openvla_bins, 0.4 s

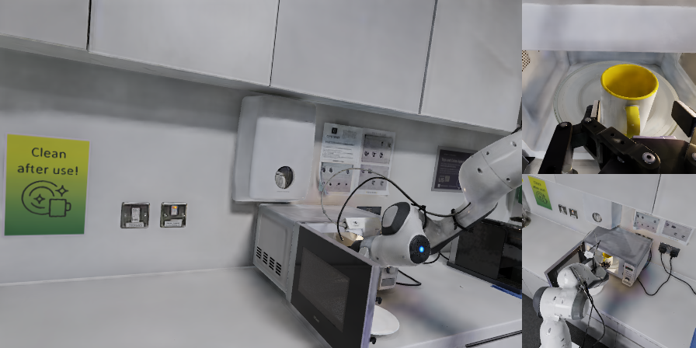R 248 266 1133, -44 24 87, 90 5 44, 88. Camera 480, 11 -99 -9

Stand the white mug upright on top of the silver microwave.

118 127 145 132 132 132 255
